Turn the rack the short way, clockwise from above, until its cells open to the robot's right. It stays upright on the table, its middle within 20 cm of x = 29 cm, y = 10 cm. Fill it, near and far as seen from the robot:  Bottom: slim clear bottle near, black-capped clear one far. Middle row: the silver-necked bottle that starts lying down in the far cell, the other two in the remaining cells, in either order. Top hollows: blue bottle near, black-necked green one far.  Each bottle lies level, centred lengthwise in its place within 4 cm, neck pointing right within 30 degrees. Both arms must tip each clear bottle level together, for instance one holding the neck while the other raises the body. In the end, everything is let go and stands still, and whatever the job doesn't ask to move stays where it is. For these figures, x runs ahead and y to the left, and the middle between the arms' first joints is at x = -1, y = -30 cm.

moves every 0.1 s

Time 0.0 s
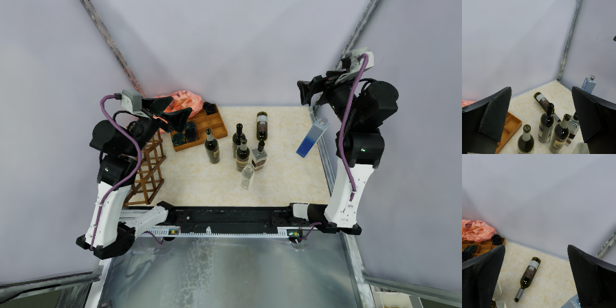C562 R559589367469487594595492530088 L454596350557471577577488438087

R498503500499499499500 L498506500499499504500
R496506499498498499500 L496512499497499507500
R493512499497497497500 L491522498495498514500
R490516498495495496500 L486528496495497520500
R486522497494493494500 L480531493495496525500
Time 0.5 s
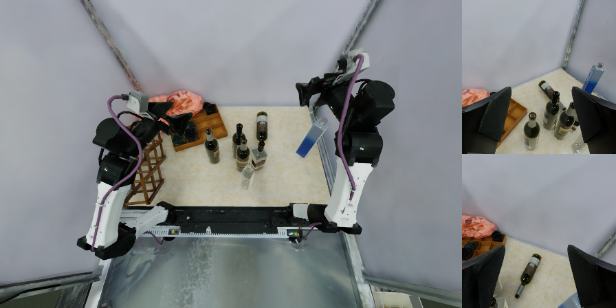C562 R558592368468491594594491532088 L452604352558484580580492441087

R481523493493491493500 L477530488496497528500
R478527492493490493500 L476527486496497528495
R477528491492489492500 L475525485496498528495
R477529490492489492500 L475525486496498527493
R478527489493489492500 L474525488496498527500
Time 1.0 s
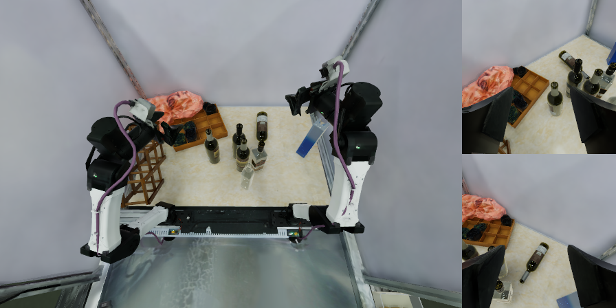C562 R552601367458502591590489542088 L445613350554505584583511446082

R477529490493489493500 L475526490496498527494
R478530490493489493500 L474525490495499527500
R478528489493489493500 L473523491496499527494
R478526489494488493500 L472522492495499527500
R478525488494488493500 L473523492495500526494
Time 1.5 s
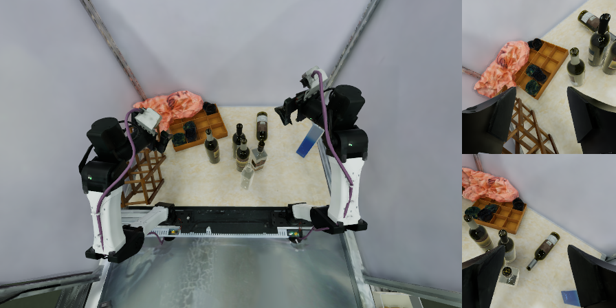C562 R543614366447517583582488555088 L435625347544529585578534448073

R478528489494488493500 L472522492495500526500
R477528489493488493500 L469520493495499526494
R477528490493488493500 L468519493495499527500
R478527489493488493500 L467518494494499527494
R478530492493488493500 L466518495494498527500
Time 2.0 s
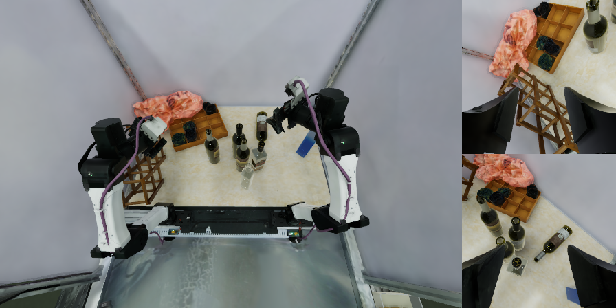C562 R535623363438528574574487566088 L425635346532548582567550445065

R478534494492487493500 L465517495494498527494
R477535495491487493500 L464516495494499527500
R476535495491487493500 L463518496492499527500
R475534494491487493500 L463520496491499527500
R476534493491487493500 L463522497489499527500
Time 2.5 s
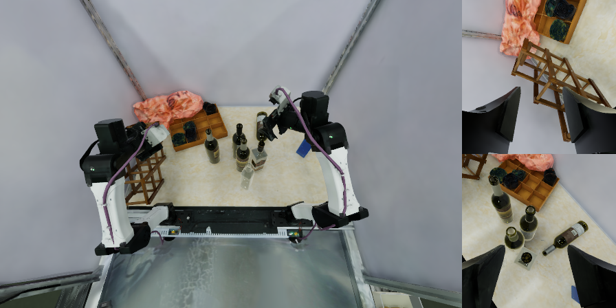C562 R527635362432541562563489577088 L414643346513562577551563441060

R477533493492487494500 L462522498489499527500
R477534492492487494500 L461521498489498526500
R477534492491487494500 L462520498489499526500
R476533491491487494500 L462518498489499526500
R476533492491487494500 L462516499489499526500
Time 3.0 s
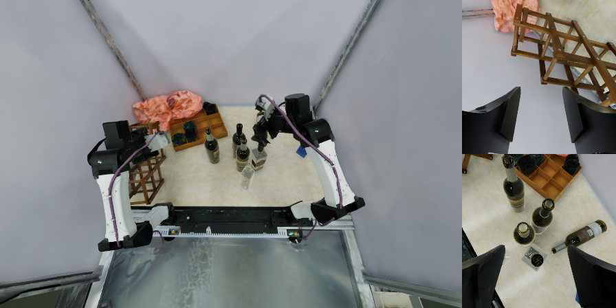C562 R519647360429551548552492585088 L402654346493574567533565432060

R477534491491487494500 L461514500490499526500
R478533491491487495500 L461513502491499526500
R480528491492489496500 L464511504492499524500
R483524491493490496500 L468508505494499522500
R486518492495492497500 L474503504496499518500
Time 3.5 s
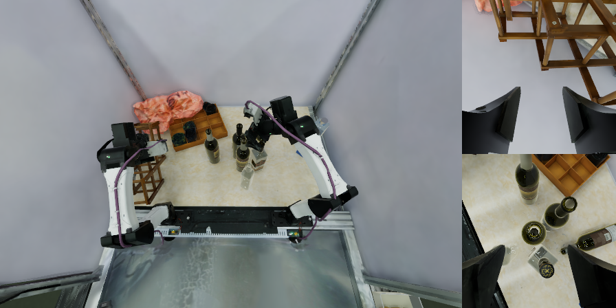C562 R513657359428560535542497591088 L392664346474579555517560422060

R489514492496493498500 L478502504497499515500
R491512493496494499500 L481501503498499512500
R492511493496494499500 L484501503499499510500
R491511494496494499500 L486501502499499508500
R492511493496495499500 L489499502500499507500
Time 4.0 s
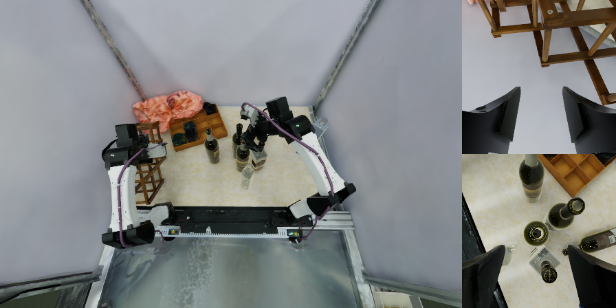C562 R511660358428562532539498592088 L387667346466579551511557419060

R492510493496495500500 L490499501500499506500
R492509493496495500500 L491501501499499506500
R492509494496495500500 L491502500499499505500
R492508494497495500500 L492500500500499504500
R493506494497496500500 L493497501501499503500
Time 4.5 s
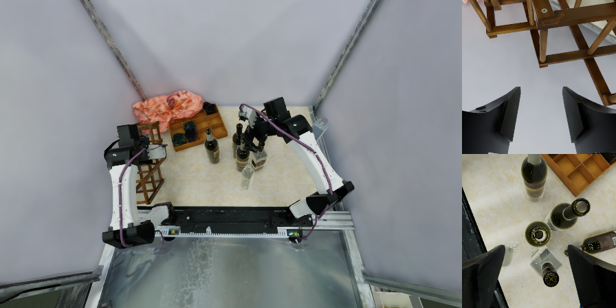C562 R510661358428563530538499593088 L386670347463579549509555417060

R494505494497496500500 L494495501502499503500
R495504494498496500500 L495495501502499503500
R495504494498497500500 L495495500501499503500
R496503495498497501500 L495496500501499503500
R497502496 L496496500
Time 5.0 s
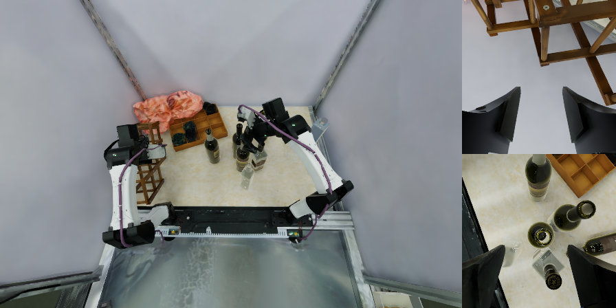C562 R509662357428563527535500593088 L385669347462578549509556418060

R499502498 L497497500
L498498500
hold
hold
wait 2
R500505506501501500500 L498506504501500500500
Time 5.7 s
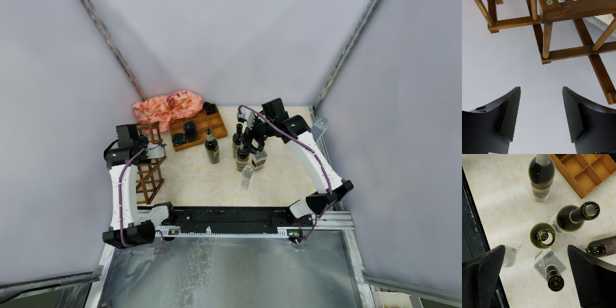C562 R508663356427563526534502594088 L384669347460577549508557418060

R499510510502502500500 L495511508502500500500
R497518515502503501500 L491519514503500500500
R494521520505504502500 L488523519504500500500
R491520521506504503500 L488525524505501500500
R490517521508503504500 L488526526505501500500
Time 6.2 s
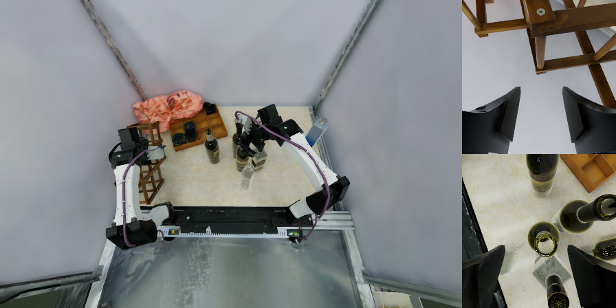C562 R507675358428566523534505594088 L380678350457576548510557418060

R490513517508503504500 L489525526504502499500
R491515514507503503500 L489526525502502498500
R493512509505503502500 L491523520501502498500
R494509507504503502500 L494521516500502498500
R495499506505503502500 L498514512500502498500
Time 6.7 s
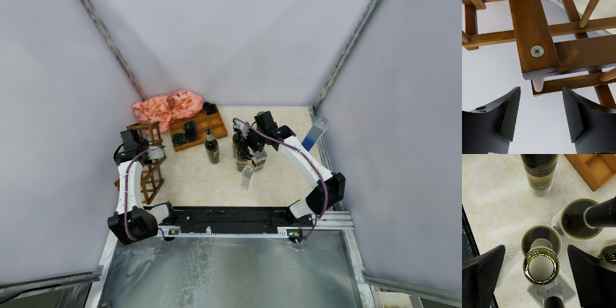C562 R505685360428566523534505594088 L375687354456576547511557418060

R496494507505503502500 L501508509500502497500
R498492505504503502500 L502504508501502497460
R499492504504503501500 L503504506500502497460
R499492504504503501500 L503504506500502497460
R499492503503503501500 L503504506500502497478
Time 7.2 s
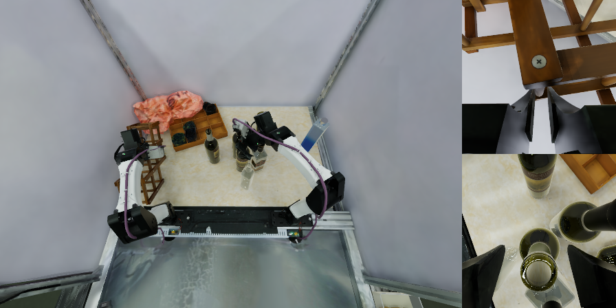C562 R504685361428565524535503594088 L375687356457576548510557419015

R500492503503503501500 L503503505500502498483
R501492502503503501500 L503504502499502497488
R501493502503502501500 L503504502499501497488
R501494500 L503504502499501497488
R500496500501500501460 L503504502
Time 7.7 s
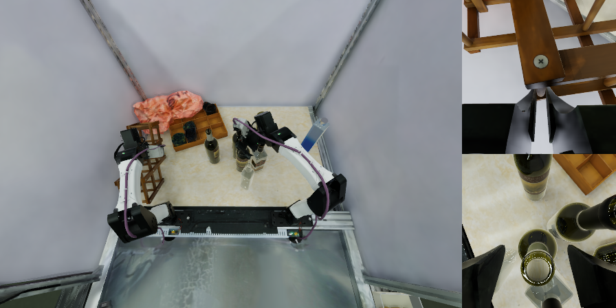C562 R505683362428564528537501593083 L374687356457576548510557419012

R500500500500500500460 L504504501
R499502500499500500460 L504504500
R500502500499499500460 L504504500
R500502500499499500460 L504504500
R500502500500499500470 L504504499
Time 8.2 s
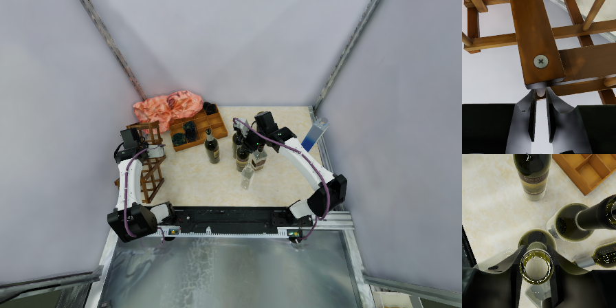C562 R505683362428563529538501593028 L374687357457576548510557419012

R500502500499499500473 L504504499
R499502500499499500473 L504504499
R499502500500499500473 L504504499
R501497496498499499490 L504498503500502498490
R503492493496499498490 L504493506
R503482493497499498490 L506493515500505499490
R502472494497499499490 L507494523500507499490
R499464499 L509496523501509500490
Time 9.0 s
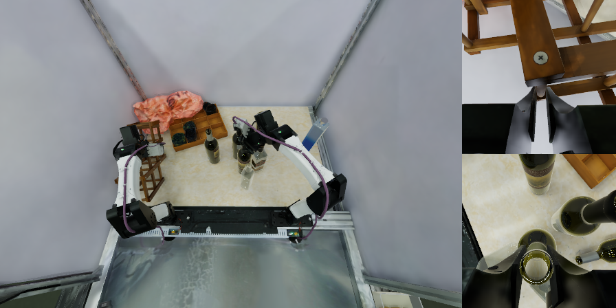C562 R506682359431568524537505593028 L375687359460578547510555417012

R496457504504500503490 L511497521501511500490
R495458507506500504490 L512497516501511501490
R494462507507500505490 L510496508502510501490
R494468507507500504490 L509495502503509502490
R494473507506500504490 L508494498504508502490
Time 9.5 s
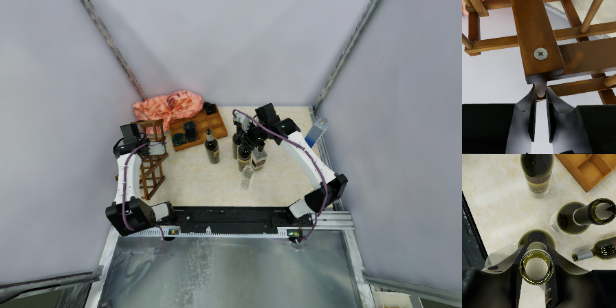C562 R506674360430567525537505593028 L377687361464579550505555417012

R494474507506500504490 L506493495504506503490
R494476507506500504490 L503495495503505503490
R494477507507500504490 L500497496502503504490
R494478506507500504490 L499500495502501504490
R494478506507500504490 L499502494501501504490
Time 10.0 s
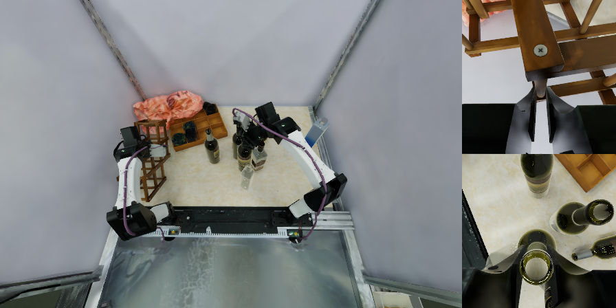C562 R506673360430567525537505593028 L380687361468578553501556417012

R494478506507500505490 L498502494501500504490
R494478507507500505490 L497502494500500504490
R495480507506500504490 L497502494499499504490
R495483506505500504490 L497502494499499504490
R496490504504500503490 L497502494499499504490
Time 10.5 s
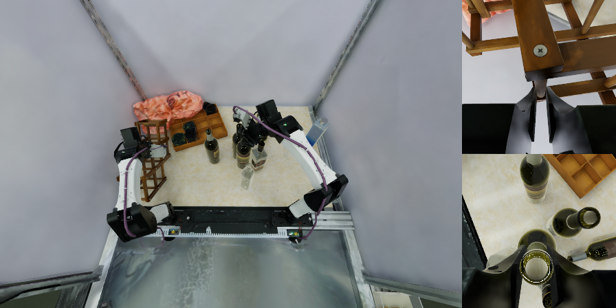C562 R505668361429564528537501593028 L380687361468578555501558418012

R498497502 L496502494499499504490
L496502493498499503490
L496502494498499503490
L496502494497499503490
R500502499 L497502494497499503490
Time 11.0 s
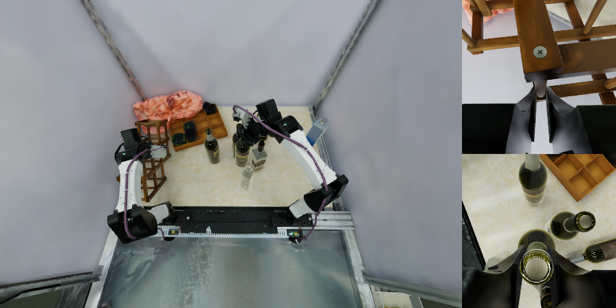C562 R504667362428563529537500593028 L380687361468576556500559420012

R501502499 L496502494497499502490
R501502498 L496502494497499502490
L497502495497499502490
L497502495497499502490
R501498499 L497502495497499502490
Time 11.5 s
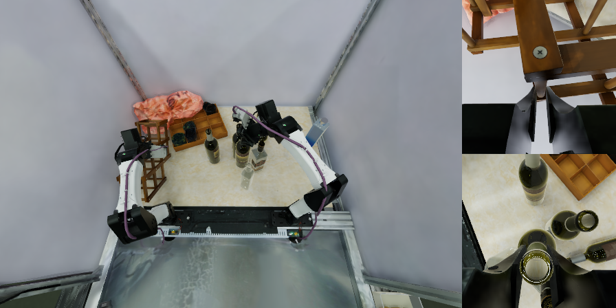C562 R504669362428563528537501593028 L380687361468576556499559420012

R501497499 L497502496497499502490
R501497499 L497501496497499502490
R501497499 L497501496497499502490
R501497499 L497501496498499502490
R501497499 L497501496498499502490
R500497499 L497501497
R500498499 L498501497
L498501498
L499501498
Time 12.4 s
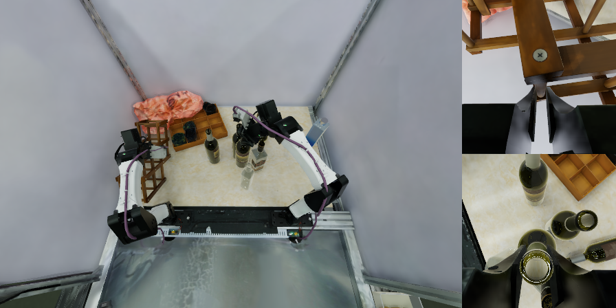C562 R504668362428563529537501593028 L380687360467576555499558419012

L499501499
hold
hold
hold
R496498500498502503490
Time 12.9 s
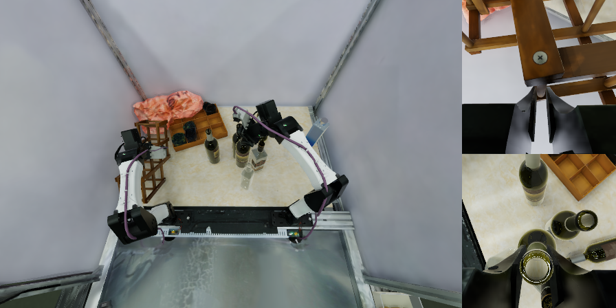C562 R504668362428563529537501593028 L379687360466576555498558418012

R491496501497505505490
R485493502495508509490
R480491504495511511490
R477491506494515514490
R475491509493518515490
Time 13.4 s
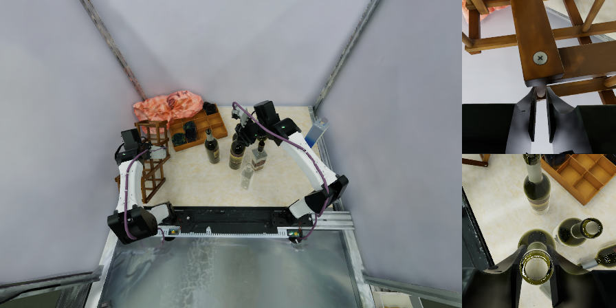C562 R499666361425558532545511588028 L379687360466576554498558418012

R475492508491521516490
R473491508490523516490
R473492505490525517490
R474492503490526517490
R476492501490526519490
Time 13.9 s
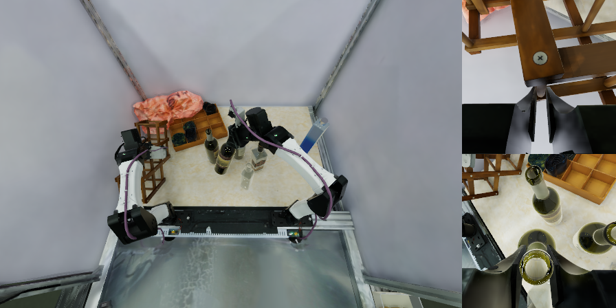C562 R490667359425552541561529574028 L379687360466576554498558418012

R478490501490527520490
R479488500491528521490
R480487500491529522490
R480486498491529523490
R482486498491529524490
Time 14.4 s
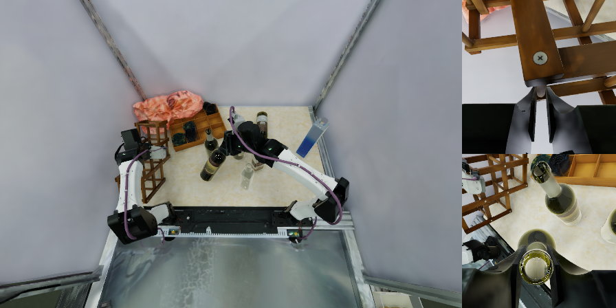C562 R483669352429547553571548551028 L379687360466576554498558418012

R483485498491530525490
R484485498491530526490
R484484496491530528490
R484483496490531529490
R485483495490531530490
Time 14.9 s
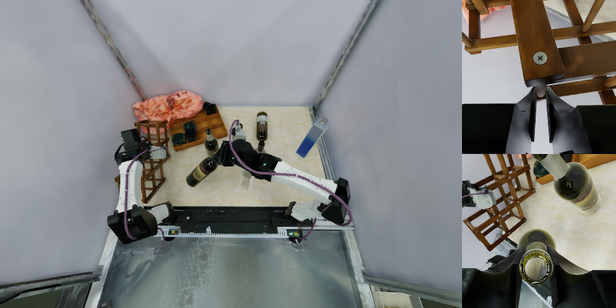C562 R477673342436544563571566526028 L379687360466576554498558418012

R485482495489531531490
R485483494489531532490
R486484493489531532490
R484485491489528531490
R484487492490526529490
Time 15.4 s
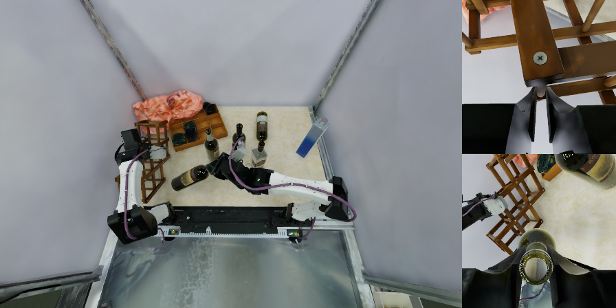C562 R472675331443542571559581501028 L379687360466576554498558418012

R486488498492522526490
R486492502493520522490
R487496505495518518490
R487499506496516515490
R487498505497514513490
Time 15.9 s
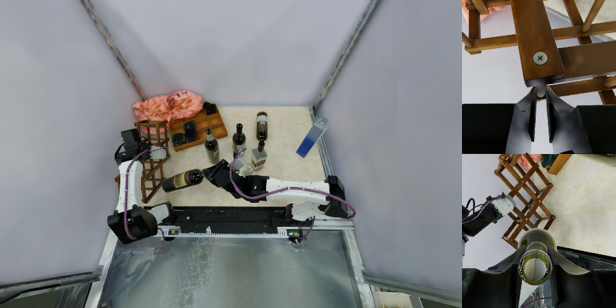C562 R468676325445540573548587488028 L379687360466576554498558418012

R489497506498512513490
R490496507499512512490
R490495507499511511490
R489495507500511511490
R489496507500511510490
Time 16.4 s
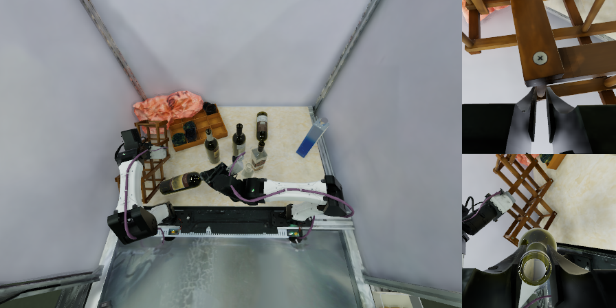C562 R467677323444541572546588485028 L379687360466576554498558418012

R490495509500511510490
R492493511501511510490
R493491513501511510490
R494490513502511510490
R494490513502510510490
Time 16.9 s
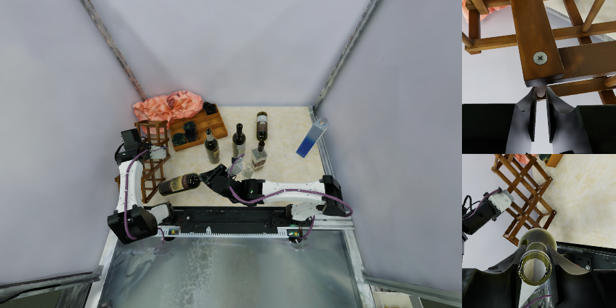C562 R466678322445541572545588484028 L379687360466576554498558418012

R494490513502510509490
R494490512502509509490
R496491511502508508490
R498490508502506506490
R499490505501504505490
